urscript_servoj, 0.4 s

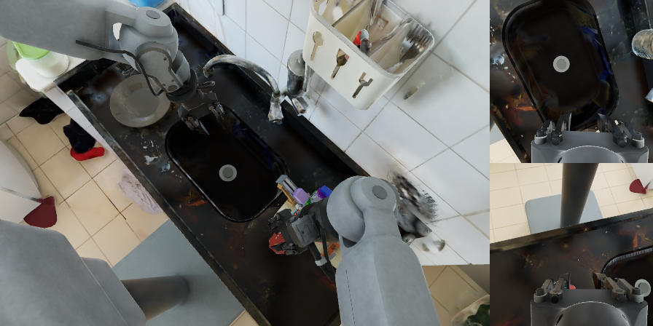R joints 58 48 -102 95 33 38 -74, 382 -148 363, -32 20 -93, 26 96 11, 37. L joints -75 -48 113 -107 135 -12 -49, 463 136 414, 14 -26 -96, 91 -35 23, 41. Camera 293 -157 1080, 23 25 -94, 73 -68 0
servoj([1.0183, 0.8328, -1.7762, 1.6635, 0.5680, 0.6596, -1.2939]) # right
rq_move(150) # right
servoj([-1.3133, -0.8401, 1.9680, -1.8651, 2.3555, -0.2152, -0.8584]) # left
rq_move(137) # left

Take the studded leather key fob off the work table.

servoj([0.9348, 0.8639, -1.7487, 1.6600, 0.2795, 0.7024, -1.1609]) # right
rq_move(147) # right
rq_move(136) # left
